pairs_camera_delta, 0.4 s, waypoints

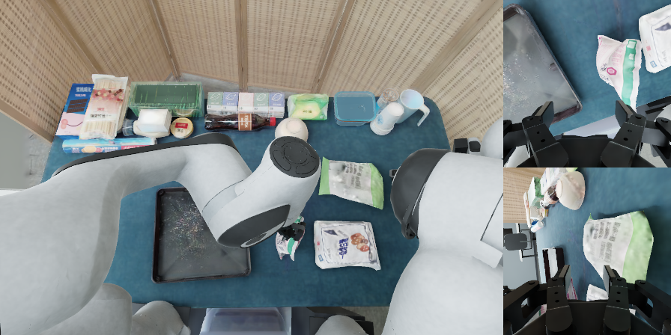R 407 25 754, -84 6 53, 52 36 78, 40. L 40 147 639, -5 50 87, 93 34 -14, 72. Camera 848, 0 -36 -93

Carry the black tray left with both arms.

R: position x=-176 y=-4 z=-42 rotation rx=-1.0 ry=+18.4 rz=-11.0 grip=+1 | L: position x=-135 y=-14 z=+12 rotation rx=-0.8 ry=-4.5 rz=-8.8 grip=+1
